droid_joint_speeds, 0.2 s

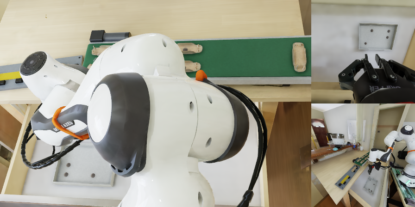R joints -67 42 74 -138 -61 132 66, 464 92 -48, 0 -1 -100, 25 97 -1, 31. Camera -48 -193 848, 52 6 -85, -17 -97 -17

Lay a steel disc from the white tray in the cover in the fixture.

[0.57, 0.26, -0.86, 0.13, -0.63, 0.35, 0.35, 0.64]
